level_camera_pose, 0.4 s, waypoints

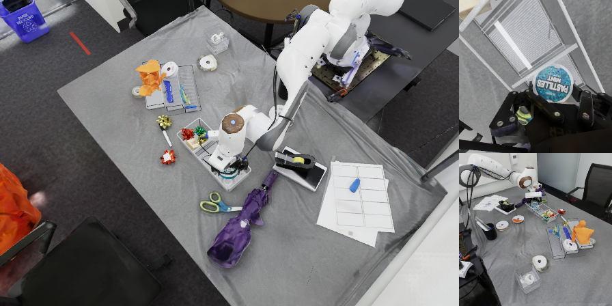R -3 1101 460, -5 100 -6, 100 5 8, 77. Camera 1129, 0 89 45, 100 0 0
R499775365495600494600505508077

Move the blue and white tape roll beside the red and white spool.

R500761366495600495599505509037
